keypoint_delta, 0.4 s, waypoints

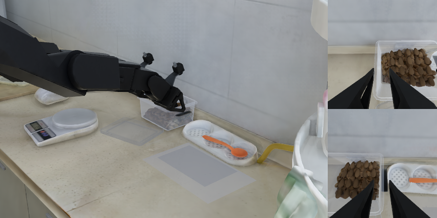R 46 544 1305, 57 70 44, 63 -1 -78, 34. L -49 546 1419, 57 70 44, 62 -2 -78, 34. Camera 621, 0 39 92, 100 0 0

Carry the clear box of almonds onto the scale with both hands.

R499500501498501503502501495 L498500502504499499498498506
